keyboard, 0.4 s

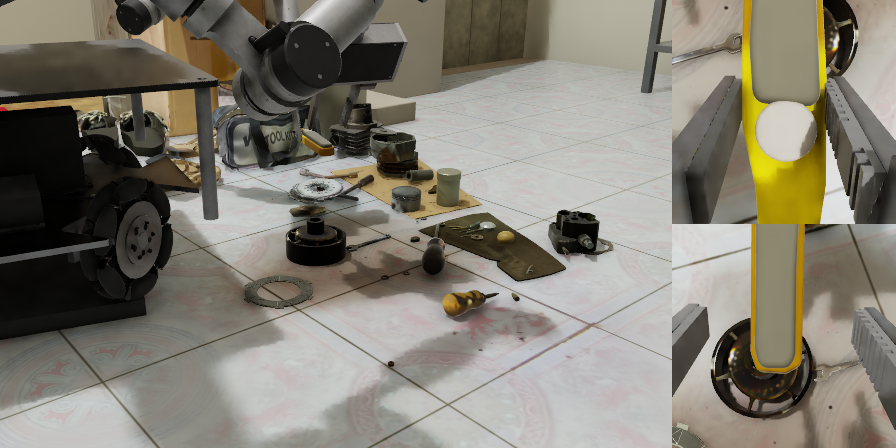R -13 250 1102, -20 82 53, 94 0 35, 51. L -49 292 1187, 17 87 -46, -94 0 -35, 28. Camera 484, 0 36 93, 100 0 0

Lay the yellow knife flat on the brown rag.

R> a6 f9 w10 x1 L> d1 r1 x28
